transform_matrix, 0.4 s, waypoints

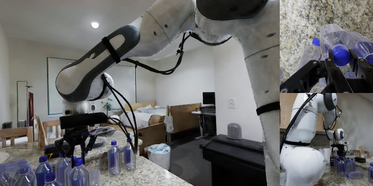R 538 220 208, 1 -1 -100, 16 99 -1, 30. Camera 37 404 440, 70 -71 1, -71 -70 -3
matrix: -0.987 0.162 0.008 0.538 0.162 0.987 -0.008 0.220 -0.009 -0.007 -1.000 0.208; gripper: 0.030

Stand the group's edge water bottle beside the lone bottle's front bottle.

matrix: -0.988 0.157 -0.001 0.498 0.157 0.988 0.002 0.189 0.001 0.002 -1.000 0.205; gripper: 0.000
